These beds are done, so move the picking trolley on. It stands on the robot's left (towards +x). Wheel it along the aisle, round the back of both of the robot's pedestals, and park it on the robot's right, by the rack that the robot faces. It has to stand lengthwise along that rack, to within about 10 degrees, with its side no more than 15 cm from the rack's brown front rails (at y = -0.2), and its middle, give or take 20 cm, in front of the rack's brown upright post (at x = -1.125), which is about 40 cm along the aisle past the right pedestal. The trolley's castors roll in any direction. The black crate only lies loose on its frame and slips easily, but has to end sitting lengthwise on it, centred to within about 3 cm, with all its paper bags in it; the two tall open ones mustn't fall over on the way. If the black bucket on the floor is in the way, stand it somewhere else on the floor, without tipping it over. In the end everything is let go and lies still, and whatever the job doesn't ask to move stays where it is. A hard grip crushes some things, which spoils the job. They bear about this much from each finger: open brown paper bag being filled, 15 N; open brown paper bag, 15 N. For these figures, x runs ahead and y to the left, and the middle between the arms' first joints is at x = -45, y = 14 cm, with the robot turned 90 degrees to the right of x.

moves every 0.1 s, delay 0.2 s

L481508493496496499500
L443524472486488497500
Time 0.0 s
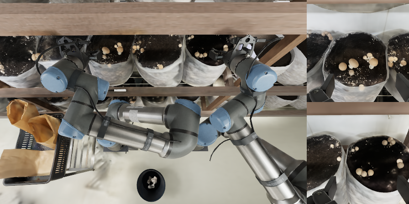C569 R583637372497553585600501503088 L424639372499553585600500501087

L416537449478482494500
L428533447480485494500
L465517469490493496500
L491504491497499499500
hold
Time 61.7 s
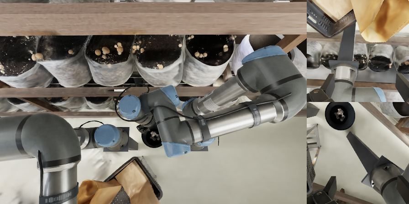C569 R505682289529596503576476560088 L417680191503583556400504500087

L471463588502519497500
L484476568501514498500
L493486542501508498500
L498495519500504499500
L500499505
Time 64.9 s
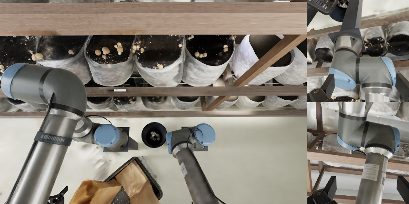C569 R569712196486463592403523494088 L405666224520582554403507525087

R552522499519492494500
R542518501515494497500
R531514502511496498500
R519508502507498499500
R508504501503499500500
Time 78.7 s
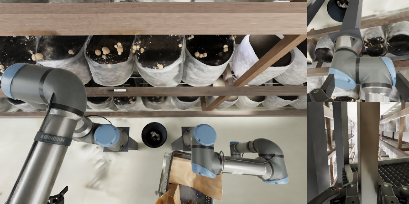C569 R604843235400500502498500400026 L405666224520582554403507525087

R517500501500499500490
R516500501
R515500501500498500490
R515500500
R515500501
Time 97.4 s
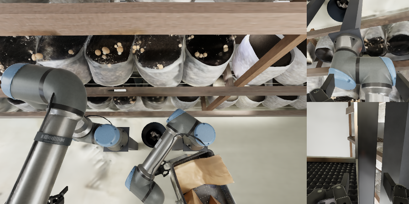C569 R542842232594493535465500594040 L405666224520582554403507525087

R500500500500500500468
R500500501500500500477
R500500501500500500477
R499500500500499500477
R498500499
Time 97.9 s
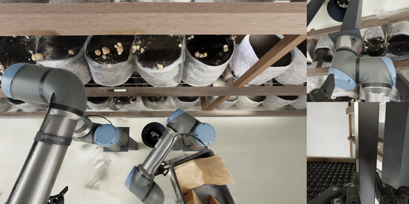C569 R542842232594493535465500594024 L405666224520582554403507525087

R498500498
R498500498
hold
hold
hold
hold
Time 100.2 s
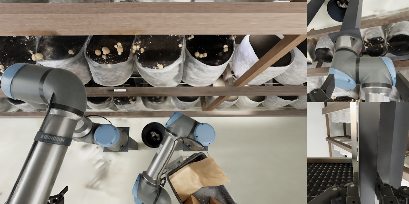C569 R532842213581493559441500581024 L405666224520582554403507525087

R502501486500495500490
R504501485500495500490
R506501486500495500490
R508501487500494500490
R509501488500494500490
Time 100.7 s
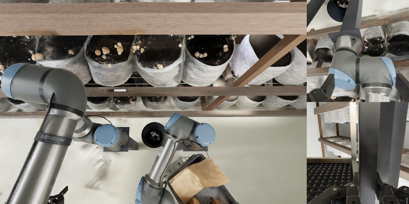C569 R533842207577493564436500577024 L405666224520582554403507525087

R510501489500494500490
R510501489501495500490
R512501489501495500490
R512501490500495500490
R513501491500495500490
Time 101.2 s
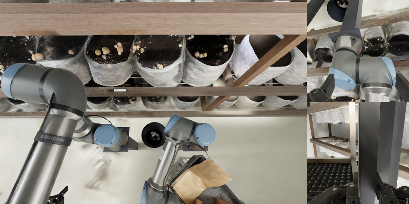C569 R537842201570493571429499570024 L405666224520582554403507525087

R514501492500495499490
R514501491500495500490
R515501493500495500490
R514501493500495500490
R515501493500496500490
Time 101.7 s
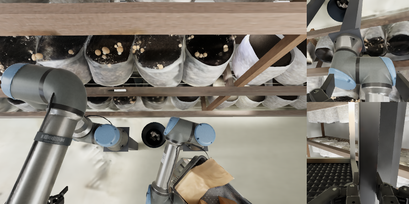C569 R543842197565493576424500565025 L405666224520582554403507525087

R515501494500496500490
R516501496500496500490
R516501495500495500490
R516501495500495500490
R516501494500495500490
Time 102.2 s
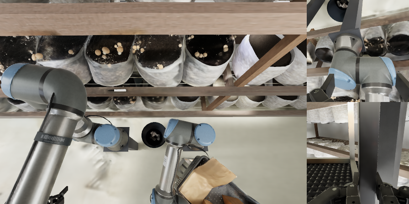C569 R549842195560493580420500560025 L405666224520582554403507525087

R516501496500496500490
R516501497500496500490
R516501498500496500490
R516501497500495500490
R517501497500495500490
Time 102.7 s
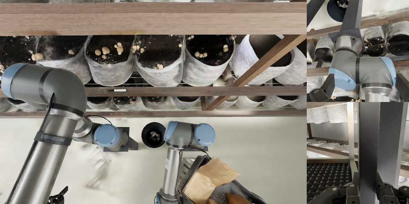C569 R556842193554493584416499555025 L405666224520582554403507525087

R517501497500496500490
R517500498500496500490
R516500498500496500490
R516501499500495500490
R516501499500496500490
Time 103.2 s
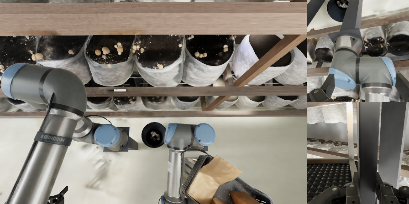C569 R564842192548493587412499548025 L405666224520582554403507525087

R517500499500496500490
R517500500500496500490
R517500500500495500490
R517501499500496500490
R517500499500496500490
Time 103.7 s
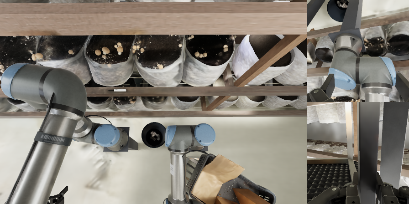C569 R571842191543493590410499543025 L405666224520582554403507525087

R516500499500496500490
R516500502500496500490
R516500502500496499490
R517500502500496499490
R517500501500496500490
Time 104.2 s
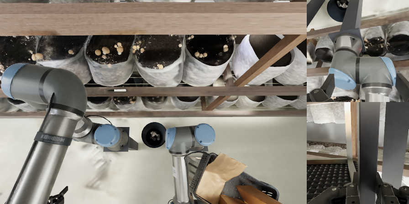C569 R578842192537493592407499537025 L405666224520582554403507525087

R517500502500496500490
R517501503500496500490
R517501501499496500490
R516500501500496500490
R516500502500496500490
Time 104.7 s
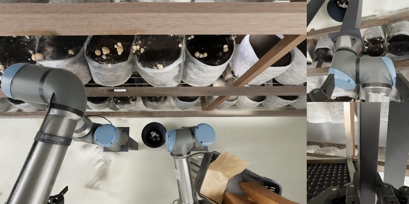C569 R585842192531493595405500531026 L405666224520582554403507525087

R517500502500496500490
R517500505500496500490
R516500504500496500490
R516500503500496500490
R516500503500496500490
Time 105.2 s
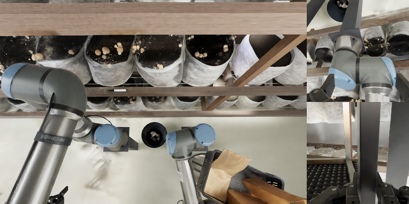C569 R593842194525493597403500525026 L405666224520582554403507525087

R517500504500496500490
R516500505500496500490
R516500505500496500490
R515500505500496500490
R516500505500496500490
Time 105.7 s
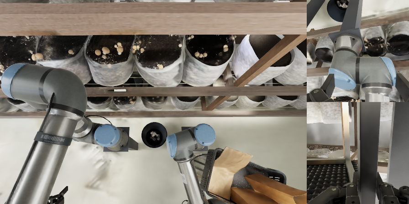C569 R599842195520493598402500520026 L405666224520582554403507525087

R516500505500496500490
R516500505500496500490
R516500506500496500490
R516500506500496500490
R516500506500496500490
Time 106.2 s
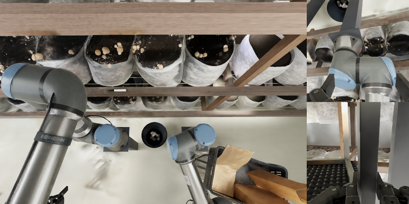C569 R606842198514493599401500514026 L405666224520582554403507525087

R515500506500496500490
R515500506500496500490
R515500507500496500490
R515500508500496500490
R515500508500497500490
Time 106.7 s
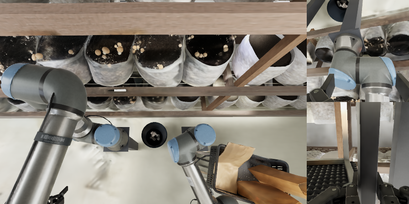C569 R613842200508493599400499508026 L405666224520582554403507525087

R515500508500497500490
R516500507500497499490
R515500507500496499490
R510500504
R507500505500498500490
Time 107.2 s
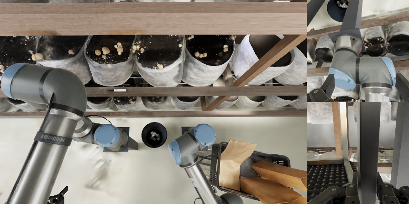C569 R619842204502493600400500502026 L405666224520582554403507525087

R507501506500498501490
R509501508
R510501506499497500490
R509501505
R508501505
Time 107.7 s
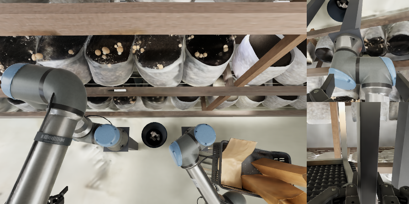C569 R623842207499493600400499499027 L405666224520582554403507525087

R507500504500498500490
R507500504
R506500504
R504500505
R504500504500499500490
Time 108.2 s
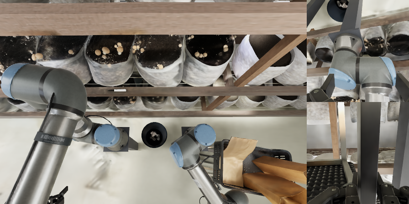C569 R626842208497493600400500497027 L405666224520582554403507525087

R505500502
R505500502
R504500502500499500490
R504500502
R503500502
